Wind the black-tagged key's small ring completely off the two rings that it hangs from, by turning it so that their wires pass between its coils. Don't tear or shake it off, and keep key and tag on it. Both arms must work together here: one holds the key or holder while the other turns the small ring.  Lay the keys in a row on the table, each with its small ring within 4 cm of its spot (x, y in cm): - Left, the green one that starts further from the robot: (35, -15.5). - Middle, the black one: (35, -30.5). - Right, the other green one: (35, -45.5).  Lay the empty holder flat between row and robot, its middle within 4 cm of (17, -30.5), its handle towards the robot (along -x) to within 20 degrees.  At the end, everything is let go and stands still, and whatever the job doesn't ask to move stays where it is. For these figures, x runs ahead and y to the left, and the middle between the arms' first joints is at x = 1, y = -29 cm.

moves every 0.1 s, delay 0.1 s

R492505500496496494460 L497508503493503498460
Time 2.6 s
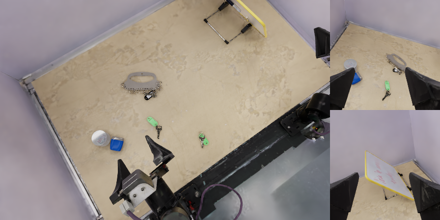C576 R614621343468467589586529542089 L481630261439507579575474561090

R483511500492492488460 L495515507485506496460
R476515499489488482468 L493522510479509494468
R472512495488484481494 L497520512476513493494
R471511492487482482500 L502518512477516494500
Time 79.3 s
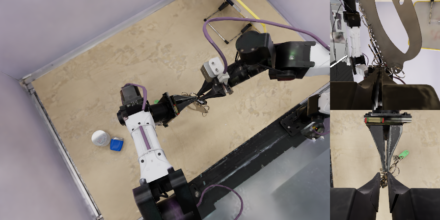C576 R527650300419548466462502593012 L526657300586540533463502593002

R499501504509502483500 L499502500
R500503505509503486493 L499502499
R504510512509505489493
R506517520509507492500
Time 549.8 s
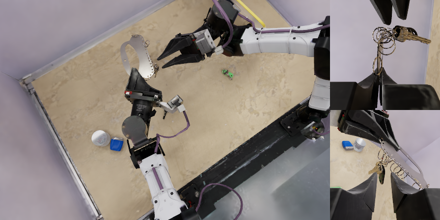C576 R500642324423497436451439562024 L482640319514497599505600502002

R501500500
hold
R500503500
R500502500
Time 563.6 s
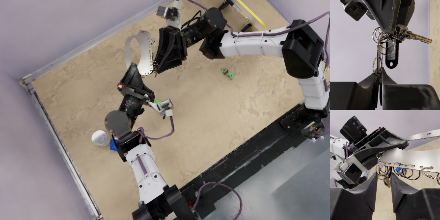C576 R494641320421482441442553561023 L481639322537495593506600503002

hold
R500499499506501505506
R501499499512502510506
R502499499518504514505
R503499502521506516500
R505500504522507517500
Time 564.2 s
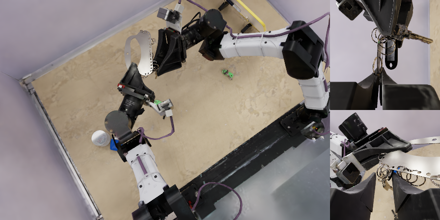C576 R493641318422482440439545565028 L481639322537495593506600503002

R505501504523507517500
R505501504523507518500 L500503500
R504501503523507518500 L500503500
R504504502523507518500 L499503500
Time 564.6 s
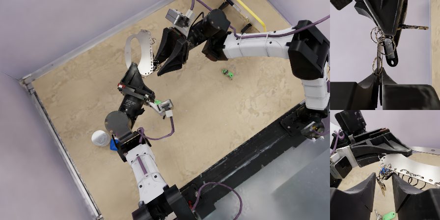C576 R494640318422482440437520575028 L482639322538494592505600504002

R504503501523507518500 L499502500
R505502501518505514500 L499502500
R505501501512503509500 L499502500
R505500501507501506500 L499502500
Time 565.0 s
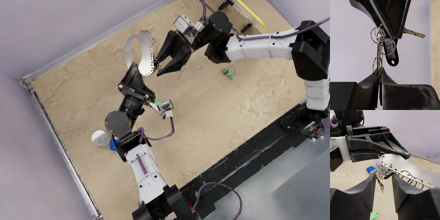C576 R494640319421482441440496580028 L482639322538494592505600504002

R505500500504500503500 L499502500
R506500500502500502500
R506500500
R506500500
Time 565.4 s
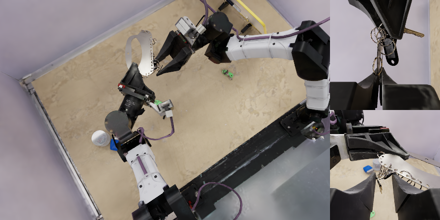C576 R494641319421482441441491581028 L482639322538495592506600503002

R505498500
R503498500
R502498501
R502498501
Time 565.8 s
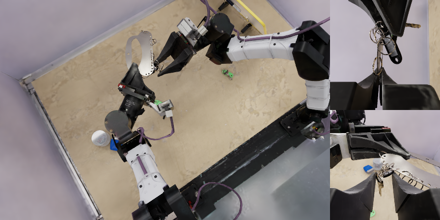C576 R495641319421482441442490581029 L482640322538495592506600502002

R502499501
R502499501
hold
hold
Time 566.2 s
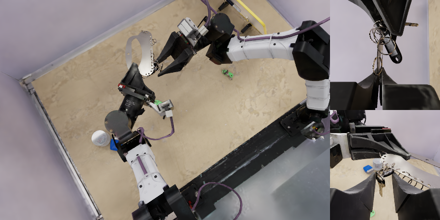C576 R495641319422482441442489580029 L482640322538495592506600502002

hold
hold
hold
R498503502 L502499500
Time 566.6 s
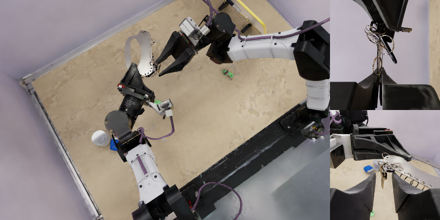C576 R496640318423482439441488580029 L481640322537495593506600503002

R498503502 L502499500
R498503502 L502499500
R498503502 L502499500
R498503502 L502499500
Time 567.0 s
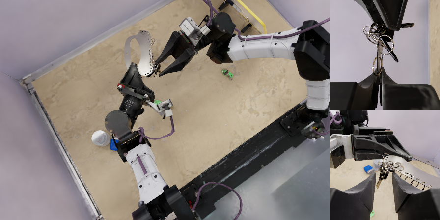C576 R496640318423482439441487579029 L481640322537495593506600503002

R498503502 L502499500
R498503502
R498503502
R498503502
R498503502
R499504502
R500504503
R501505503
R501506503
R502507502
R503508503
R503509503
R504509503
R504510504
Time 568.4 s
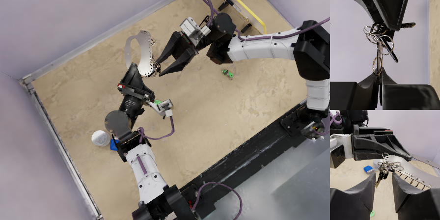C576 R496640318423481440441487580029 L481640322537495593506600503002

R504511505
R504511505
R505512505
R504512503
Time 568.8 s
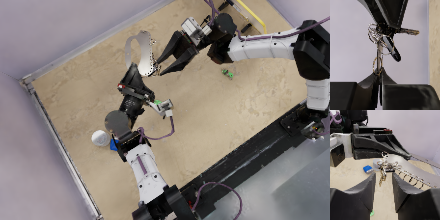C576 R496640319422481440441487580029 L482640322537495593506600503002

R503512502
R503511502
R502511502
R502511502
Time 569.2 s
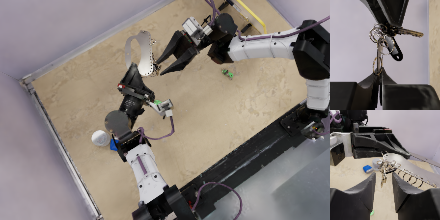C576 R497640319422480440442487580029 L482640322537495593506600503002

R502511501
R502511501
R502509500
R501507500
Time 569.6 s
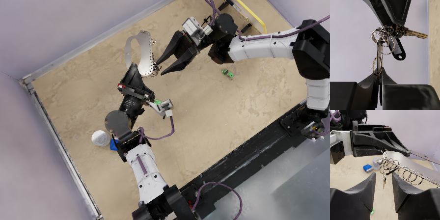C576 R497641320422481441442488581029 L482640322537495593506600503002

R500506499
R500505499
R500505499
R500505499
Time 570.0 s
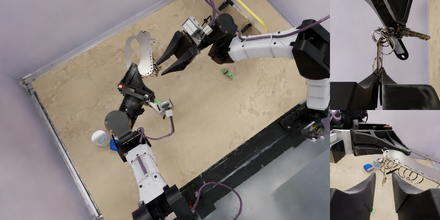C576 R498642320422481440442488580029 L482640322537495593506600503002

R499504500
R499504500
R499504500
R499504500
R499504500
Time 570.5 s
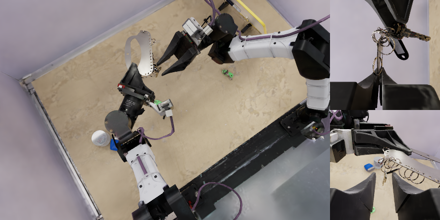C576 R498642320422481440441488580029 L482640322537495593506600503002

R499503500
hold
hold
hold
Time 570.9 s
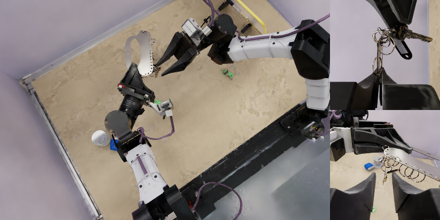C576 R498643320422482440441489580029 L482640322537495593506600503002

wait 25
R500499501500501498500
R500497501500502496500
R500496502500503493500
R500492502500504493500
R501484502501504494500
